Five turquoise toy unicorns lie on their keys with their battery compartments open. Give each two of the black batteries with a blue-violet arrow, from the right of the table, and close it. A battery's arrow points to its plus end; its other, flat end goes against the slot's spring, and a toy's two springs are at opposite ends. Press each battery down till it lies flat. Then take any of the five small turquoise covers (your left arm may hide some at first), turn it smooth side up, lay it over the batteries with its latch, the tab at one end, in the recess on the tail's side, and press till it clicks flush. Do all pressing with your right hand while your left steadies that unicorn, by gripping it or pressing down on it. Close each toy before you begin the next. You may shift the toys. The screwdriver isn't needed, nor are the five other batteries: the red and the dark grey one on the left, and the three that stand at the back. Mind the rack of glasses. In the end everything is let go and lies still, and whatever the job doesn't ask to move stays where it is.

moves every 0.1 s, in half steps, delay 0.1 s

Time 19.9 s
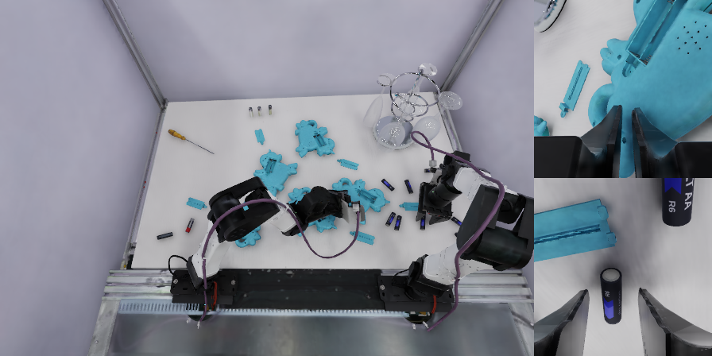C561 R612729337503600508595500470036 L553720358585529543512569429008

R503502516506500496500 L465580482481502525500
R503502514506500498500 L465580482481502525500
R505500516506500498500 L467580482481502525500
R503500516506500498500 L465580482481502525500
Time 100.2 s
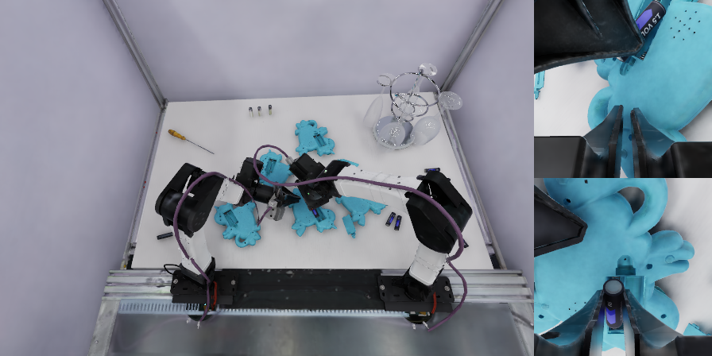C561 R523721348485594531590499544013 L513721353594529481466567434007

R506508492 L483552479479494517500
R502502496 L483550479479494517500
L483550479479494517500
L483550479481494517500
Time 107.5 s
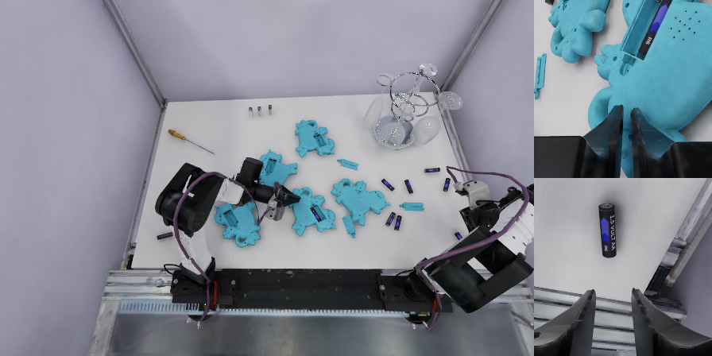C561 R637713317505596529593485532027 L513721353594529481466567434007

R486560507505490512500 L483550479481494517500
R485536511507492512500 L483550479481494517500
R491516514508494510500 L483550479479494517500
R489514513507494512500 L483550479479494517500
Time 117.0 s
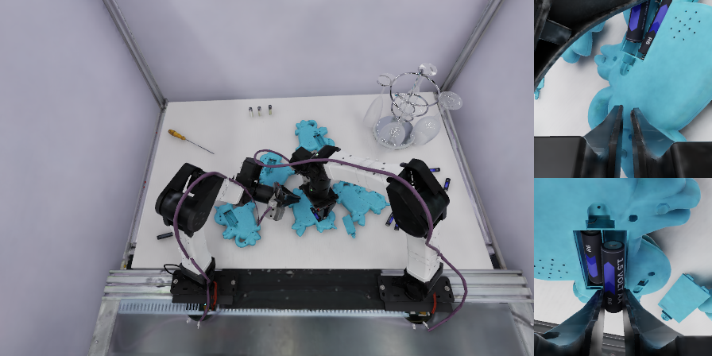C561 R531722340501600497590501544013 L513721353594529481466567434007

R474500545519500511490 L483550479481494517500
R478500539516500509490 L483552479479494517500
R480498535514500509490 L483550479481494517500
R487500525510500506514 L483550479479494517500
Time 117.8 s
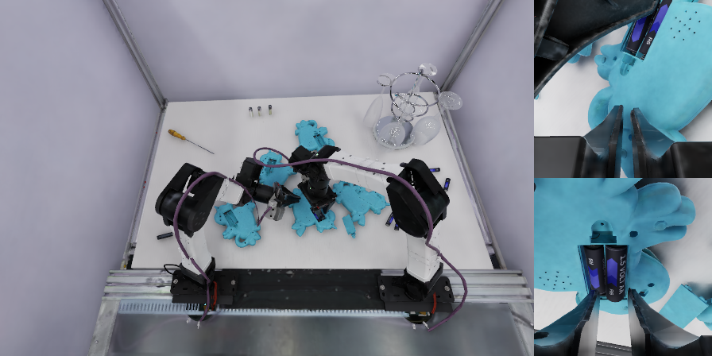C561 R529723342499600500590501544021 L513721353594529481466567434007

R496468502506500508500 L483550479479494517500
R494468504506500510500 L483550479481494517500
R496468504506500510500 L483552479481494517500
R496472502504500508500 L483552479479494517500
R496478502504500508500 L483550479481494517500
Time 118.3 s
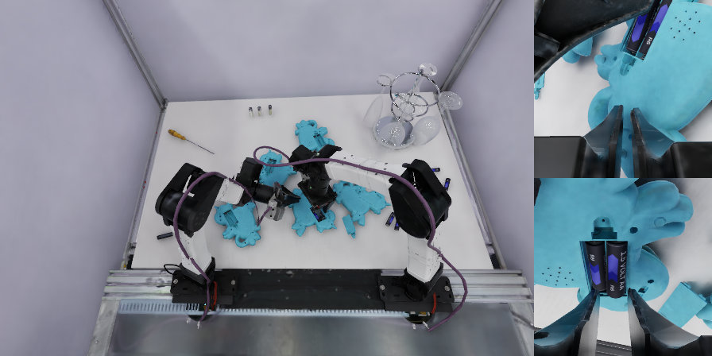C561 R529721343498600502590501544021 L513721353594529481466567434007

R498480502504500506500 L483550479481494517500
R498482502502500506486 L483550479481494517500
R498486500502500504486 L483550479481494517500
R502500498498500500490 L483550479479494517500
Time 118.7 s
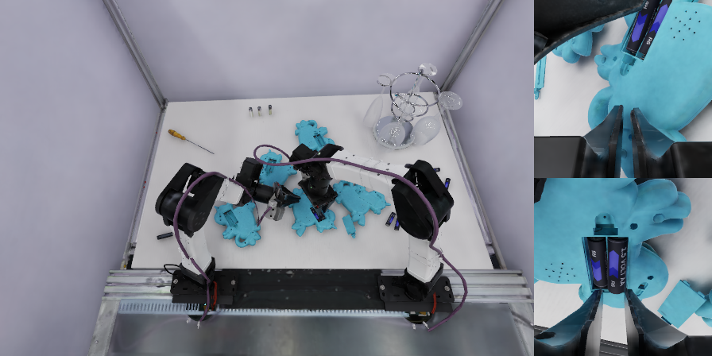C561 R529720343497600503590502544011 L513721353594529481466567434007

R504514494494500498500 L483550479481494517500
R504522494492500494500 L483550479481494517500
R506532492490500492500 L483550479481494517500
R504540496492500492500 L483550479479494517500
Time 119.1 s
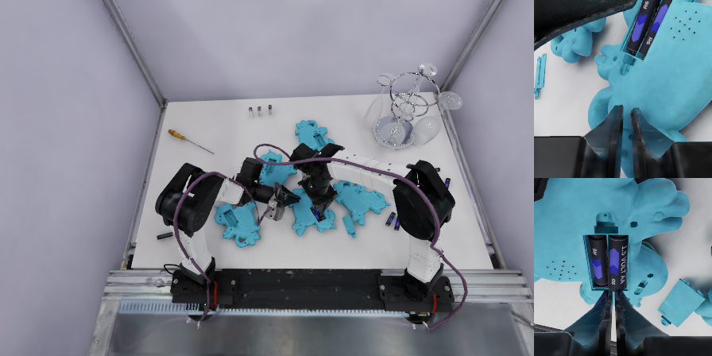C561 R529720343497600503590502544003 L513721353594529481466567434007

R500546502492500492500 L483550479481494517500
R500550504496500494500 L483550479481494517500
R500554506496500494500 L483550479481494517500
R500558510 L483550479479494517500
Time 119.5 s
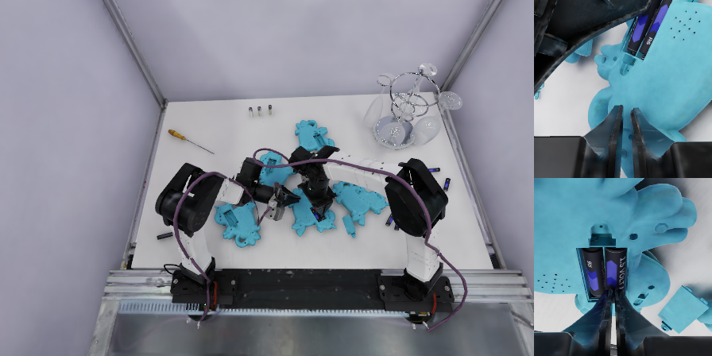C561 R530723342500600500590500544003 L513721353594529481466567434007

R502570510500500494500 L483550479479494517500
R500566510 L483552479481494517500
R504556508 L481552479479494519500
R504556508 L481552479479494519500
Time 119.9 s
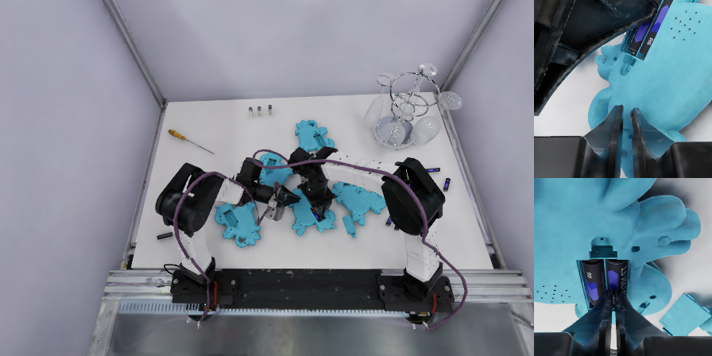C561 R529725343500600499590500544003 L513721353594528481466567434007

R504556508 L481552479481494519500
R504556508 L483552479479494519500
R504556508 L481552479481494519500
R504556508 L481552479481494519500
R504556508 L481552479479494519500
R504530504 L489528485487496513500
R506506500498500498500 L495504488492498506500
R506482496 L500482492498502500500
R506458492496500500500 L506458498504504494500
R498438494496502504500 L500444494498502500500
R490420496498504508500 L492430492494498506500
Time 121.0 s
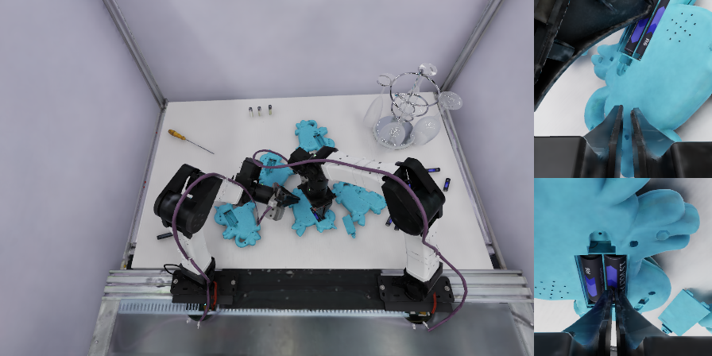C561 R530724342501600498590500544003 L512720352593530481465565432007

R470414507502526542500 L464416496497486520500
R461416512503546570500 L440412501502476532500
R467410516499566602540 L392432499502466548539
R471406525498576620540 L358458495503462560539
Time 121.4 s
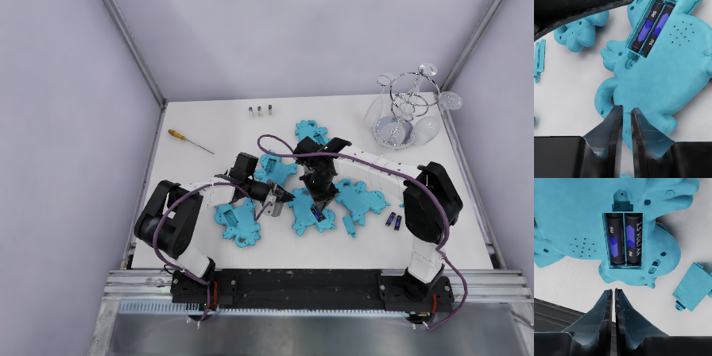C561 R528712342484599501593515535008 L506710351591539488465559427012

R473406527498566630540 L329482492499462568528
R471402527501554634517 L317496489496464574500
R473406527504536626512 L315498489494470576500
R479408525508522620500 L315494491492476578500
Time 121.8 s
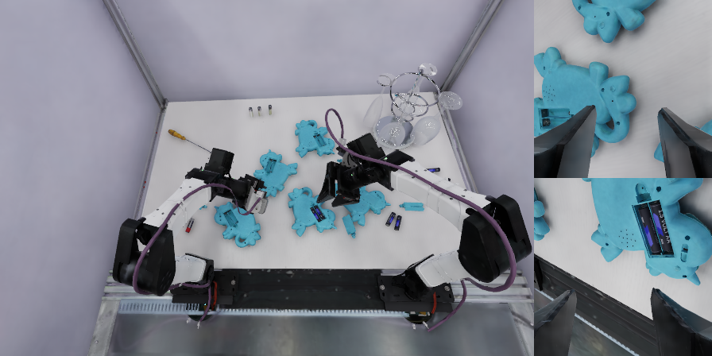C561 R531702343438577517578563500056 L481707351575566507467546418046

R483412523513508605500 L316488495490484579500
R491416518517498595500 L316484499488488579500
R497418514520488583500 L318498507482490577500
R500420508524482575500 L320514513478492575500
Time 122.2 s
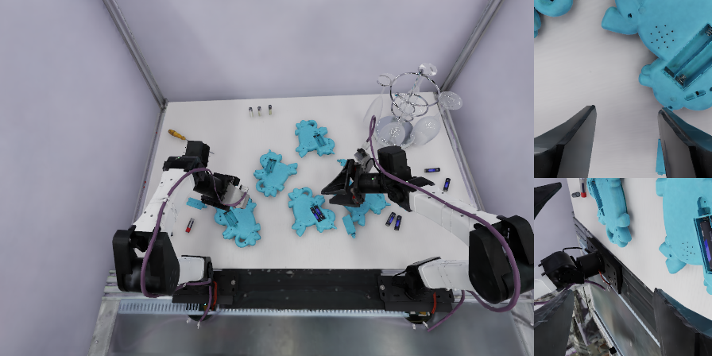C561 R532696345414543527542590492057 L453706352544589511467527410046

R506432504523478563500 L363544517477496561500
R510446498523474553500 L405564525482500551500
R514456495522472543500 L453566518489508531500
R516462493522472535500 L481562513495510518500
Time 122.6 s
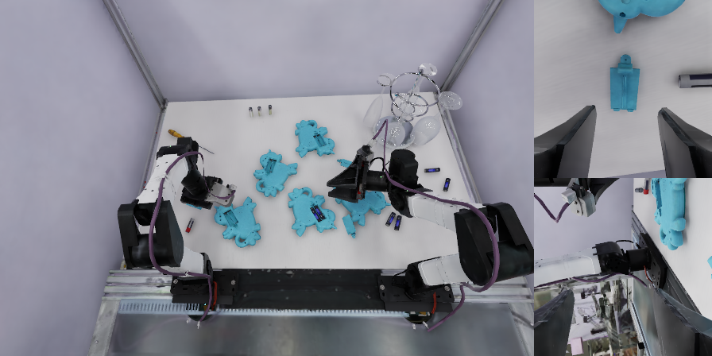C561 R533689348404515524515599497057 L433715352515599497468502405046

R516476495519474525500 L494540510500508508500
R514488495515478517500 L503518516506508504500
R512492495513484511500 L505502522510508502500
R508492496512490507500 L507500520508508500500
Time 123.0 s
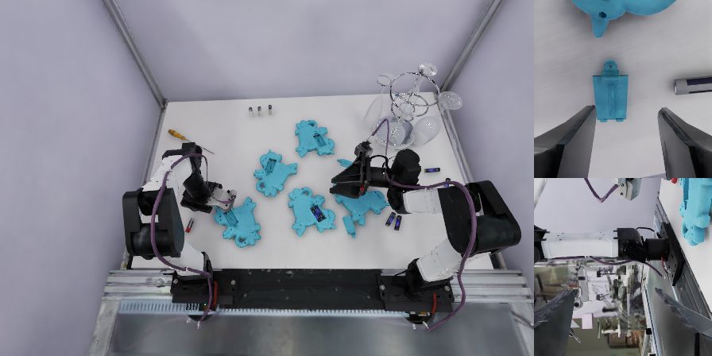C561 R534687349401503516503600501057 L430721352509599493468496405046

R506488496514492505500 L509498516508506500500
R506492498512496503500 L509498514506506498500
R506496500508496502500 L509498512506506498500
R506500502506498502500 L506498510504506498500
